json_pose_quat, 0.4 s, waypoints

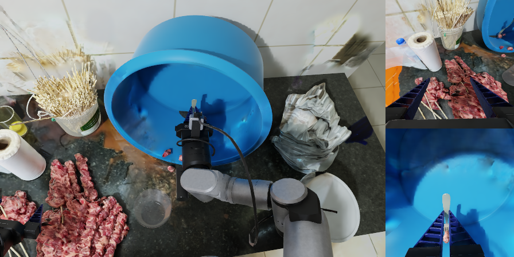R 615 -175 163, 99 -10 -8, -10 -99 4, 12. L 343 331 196, 80 -19 -58, -25 -97 -2, 103. Camera 152 -9 959, 43 -17 -89, -15 -98 12
{"right": {"position": [0.615, -0.175, 0.163], "rotation": [0.049, 0.735, -0.021, 0.676], "gripper": 0.012}, "left": {"position": [0.343, 0.331, 0.196], "rotation": [0.047, 0.880, -0.116, 0.458], "gripper": 0.103}}

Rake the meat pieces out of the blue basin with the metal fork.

{"right": {"position": [0.594, -0.172, 0.168], "rotation": [0.041, 0.753, -0.019, 0.657], "gripper": 0.000}}
